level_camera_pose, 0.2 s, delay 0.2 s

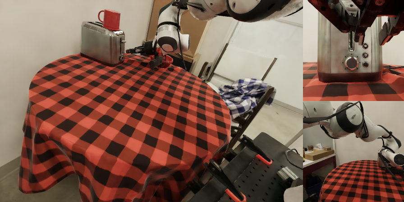R -74 252 864, -83 42 38, 42 0 91, 31. Camera 345, 12 54 83, 98 -22 0
R482563466417542538542500591031

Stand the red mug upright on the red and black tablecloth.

R481537456407506537537500593088
